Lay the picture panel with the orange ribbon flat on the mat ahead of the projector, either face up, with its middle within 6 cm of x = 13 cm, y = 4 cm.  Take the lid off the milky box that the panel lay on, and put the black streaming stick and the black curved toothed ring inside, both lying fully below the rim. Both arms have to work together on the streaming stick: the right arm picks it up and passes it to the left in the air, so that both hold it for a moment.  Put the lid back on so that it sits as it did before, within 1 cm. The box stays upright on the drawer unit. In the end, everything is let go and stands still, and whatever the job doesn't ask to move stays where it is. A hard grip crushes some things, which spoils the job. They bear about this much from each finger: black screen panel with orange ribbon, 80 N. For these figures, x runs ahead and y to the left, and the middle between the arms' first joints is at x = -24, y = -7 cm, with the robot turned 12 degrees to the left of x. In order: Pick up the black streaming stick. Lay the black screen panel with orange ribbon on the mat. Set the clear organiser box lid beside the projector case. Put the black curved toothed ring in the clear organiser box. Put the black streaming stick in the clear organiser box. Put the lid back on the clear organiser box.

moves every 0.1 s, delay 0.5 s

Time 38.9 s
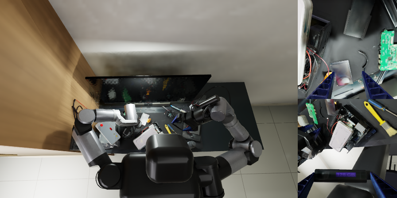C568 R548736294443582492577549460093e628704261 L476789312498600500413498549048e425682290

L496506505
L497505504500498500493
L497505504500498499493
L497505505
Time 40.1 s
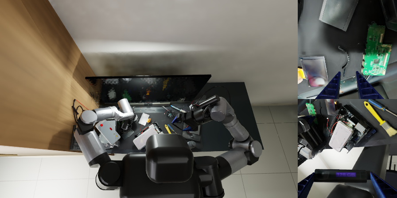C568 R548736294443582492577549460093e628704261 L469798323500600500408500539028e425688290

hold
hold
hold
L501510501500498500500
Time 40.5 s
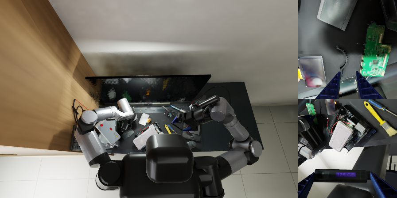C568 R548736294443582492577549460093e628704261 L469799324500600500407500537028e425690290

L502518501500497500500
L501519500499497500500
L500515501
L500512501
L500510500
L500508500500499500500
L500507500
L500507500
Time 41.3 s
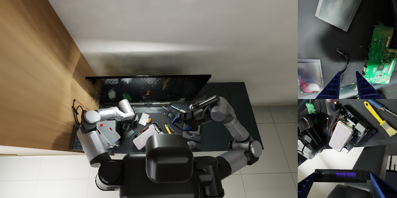C568 R548736294443582492577549460093e628704261 L470806324500600500406500534028e427693291

L500505500
L500505500
L500505500
L499504499
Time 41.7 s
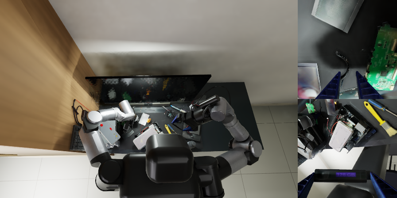C568 R548736294443582492577549460093e628704261 L470809324500600500406500533028e429696291

L499502500500500500472e497506497
L500500500500500500472e497505497
L501499500500499500486
hold
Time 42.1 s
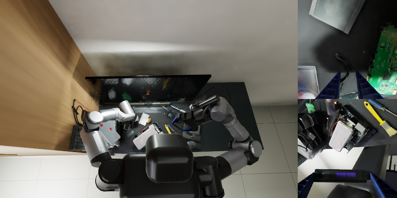C568 R548736294443582492577549460093e628704261 L470812324500600500406500533028e429697291

hold
hold
hold
hold
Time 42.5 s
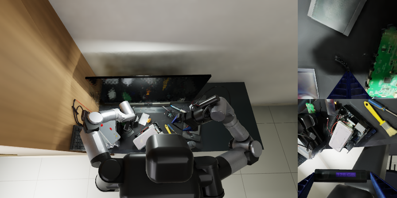C568 R548736294443582492577549460093e628704261 L470812324500600500405500532003e429699290

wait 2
L500487500
L500475500
L505459502
L509451499501500499498
L516445499502500498498
L519445497502500498498
L521444498502501498498
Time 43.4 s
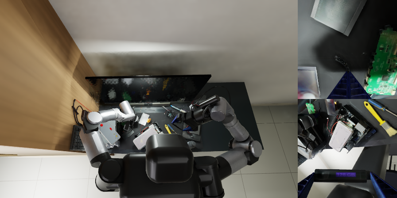C568 R548736294443582492577549460093e628704261 L469807324499600500405500532003e427695290

L520445497502500498498e501463497
L519446498502500498498e503463497
L517448498502500498498
L514459499
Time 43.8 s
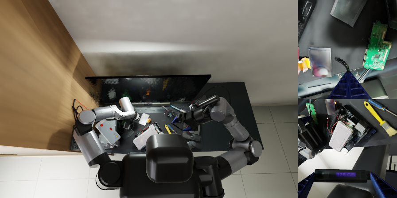C568 R548736294443582492577549460093e628704261 L475786323501600501405501531003e424683289

L511469499
L505485499
L501495501
hold
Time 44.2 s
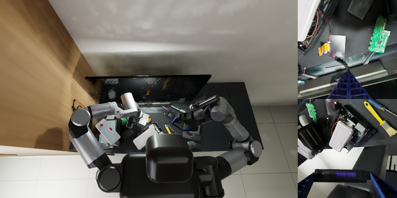C568 R548736294443582492577549460093e628704261 L482764321504600503405503531003e424670288

hold
hold
hold
L499501499e499499499
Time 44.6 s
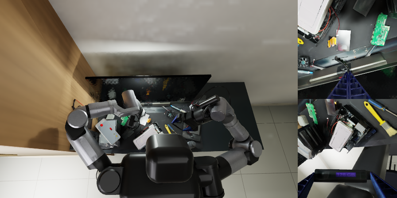C568 R548736294443582492577549460093e628704261 L485756321505600503405503531003e425666287

L498503496e500497499
L497504492498499501498e502493499
L494506488497499502498e504489499
L492508485497498503498e505486498
L487509482496497504498e506484497
L483509480496496504498e506481496
L479509480496494504498e506479494
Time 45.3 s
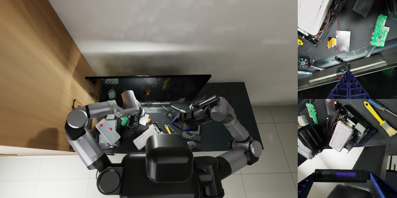C568 R548736294443582492577549460093e628704261 L484757319504600502405503530003e425664287

L475508479495491504498e506478492
L471506480496489505498e506477491
L468503480497487505498e506475489
L466501480497485504498e506475486
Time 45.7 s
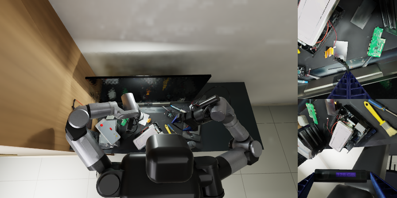C568 R548736294443582492577549460093e628704261 L479761312500600497403500526003e427658286

L465499483498483504498e505475484
L465496485500481504498e505476483
L466494486501479503498e504476481
L467492488502478502498e503477479
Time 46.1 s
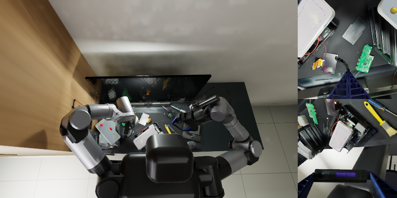C568 R548736294443582492577549460093e628704261 L468764304495599490401496510003e429649282

L469491490504478501498e502479479
L473491492505479501498e502481478
L476491493505480500498e501484480
L478490495505481499498e501486480
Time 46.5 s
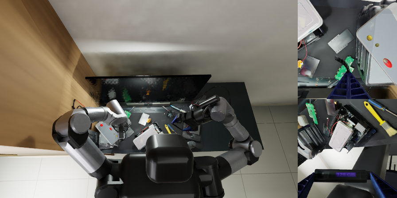C568 R548736294443582492577549460093e628704261 L454762298494599487402492483003e431639275

L481491496505482499498e501488482
L484492497505484500498e501490484
L488494497504487500498e500492487
L491495498503491499498e500495490
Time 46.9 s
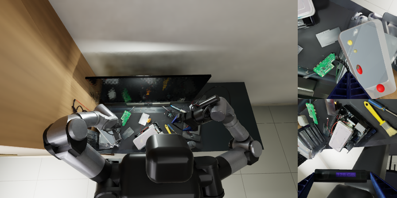C568 R548736294443582492577549460093e628704261 L443759295497600492412494453003e431632267

L495497499502495499498e500497494
L498499500e500499498
L499500501
L500499501
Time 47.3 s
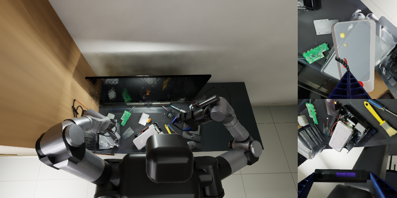C568 R548736294443582492577549460093e628704261 L436756293499600498425498434003e431628261

hold
hold
hold
hold
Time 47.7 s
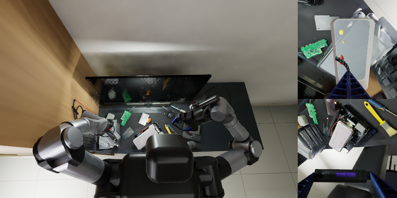C568 R548736294443582492577549460093e628704261 L435755293500600500428500431003e431627260

L499510500
L499519500
L499524498
L500521500
L500516499
L500513500
L499512500
L499510500
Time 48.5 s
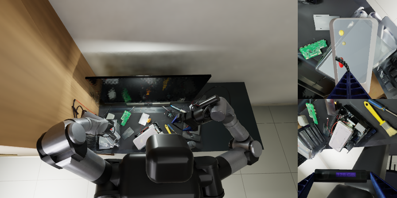C568 R548736294443582492577549460093e628704261 L435761293500600500428501430003e433629264

L500508499
L500507500
L500506500
L500506500
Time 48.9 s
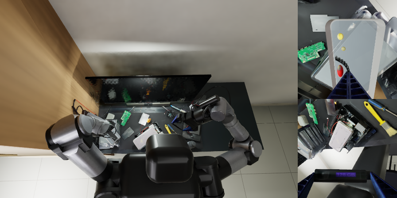C568 R548736294443582492577549460093e628704261 L435767293500600500428500430003e435632271

L500506500
L500505500
L500502500
hold
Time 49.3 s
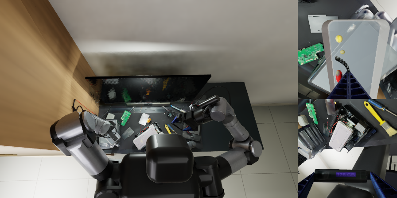C568 R548736294443582492577549460093e628704261 L434770293500600500428500430003e437635274

hold
hold
R490499499495500502490 L500500500500501500514
R480497498490501505490 L500500500500501500510
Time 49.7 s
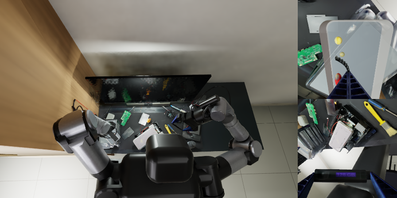C568 R548736294443582492577549460093e628704261 L434771293500600500428500430003e438636276

R471495497487502508490 L500489500500500500506
R468495497485502509490e489506514 L500478500
R470495497486502509490e490504512 L502469501501501499500
R474496498487502507490 L504465501501502498500
R478497498490502506490 L504469501502502498500
